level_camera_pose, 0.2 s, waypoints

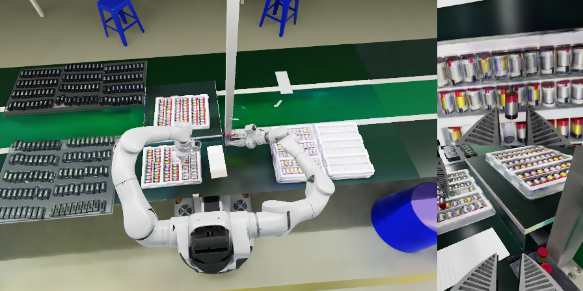R 69 1298 774, -73 62 28, 39 4 92, 28. L -231 1337 667, -15 99 0, 0 0 -100, 35. Camera 1393, -1 87 50, 100 1 0
R517825443427562528539504592028 L442834417485599500500500400035

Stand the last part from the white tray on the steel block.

R517824443427562528539504592027 L443835417485599500500501400036
